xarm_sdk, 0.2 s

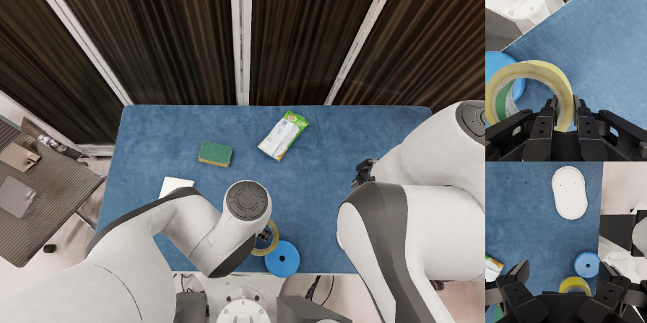R 322 -251 306, -2 -2 -100, -100 0 2, 85. L 304 -19 106, 2 -1 -100, 54 84 0, 17. Camera 194 -12 846, 38 2 -92, 3 -100 0
right.set_servo_cartesian([321.9, -250.6, 305.8, 179.1, -1.0, -90.0])
right.set_gripper_position(850)
left.set_servo_cartesian([304.4, -19.2, 105.6, 180.0, 1.4, 147.6])
left.set_gripper_position(170)

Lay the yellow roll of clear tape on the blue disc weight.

left.set_servo_cartesian([299.5, -66.0, 104.0, 179.9, 0.1, 137.6])
left.set_gripper_position(3)
